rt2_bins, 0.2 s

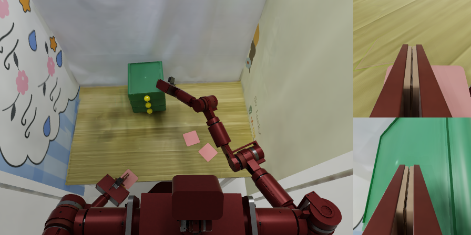R 646 124 247, 66 62 -43, 10 -64 -76, 0. L 221 288 45, 73 -50 -46, -61 -79 -9, 0. Camera -1 53 1313, 40 -1 -92, 0 -100 1

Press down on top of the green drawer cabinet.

0 128 127 128 128 128 128 255 128 128 128 128 128 128 255
